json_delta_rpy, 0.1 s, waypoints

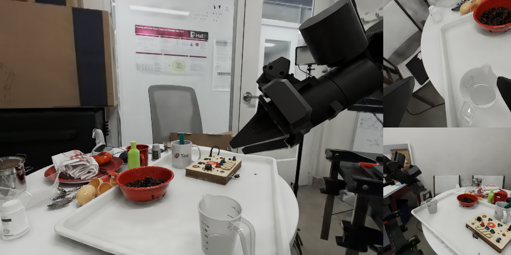R 319 170 216, 79 18 -59, -5 -93 -36, 86. Camera 274 489 301, 39 -90 -18, -92 -40 1

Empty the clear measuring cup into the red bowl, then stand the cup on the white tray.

{"done": true}
